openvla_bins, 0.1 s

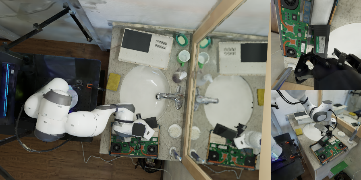R 34 228 1436, 5 9 99, -16 -98 9, 88. Camera 1512, 0 -5 -100

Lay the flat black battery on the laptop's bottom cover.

128 128 128 128 128 128 254
